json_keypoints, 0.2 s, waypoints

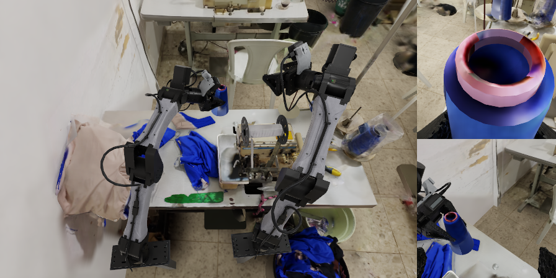R 432 -282 432, 75 55 -37, 57 -82 -8, 89. L 508 -123 246, 15 -90 -40, -99 -17 2, 48. Camera -101 -34 946, 52 -3 -85, -9 -100 -2
{"right": {"points": [342.6, -348.6, 476.5, 401.3, -237.5, 436.8, 463.1, -327.1, 427.6]}, "left": {"points": [490.0, -14.9, 294.6, 474.7, -129.1, 246.9, 541.6, -117.5, 245.8]}}

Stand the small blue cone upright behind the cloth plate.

{"right": {"points": [334.5, -379.9, 476.3, 405.7, -278.6, 430.8, 457.3, -375.3, 428.2]}, "left": {"points": [521.4, -43.6, 246.8, 524.5, -153.1, 196.4, 548.3, -149.6, 196.0]}}
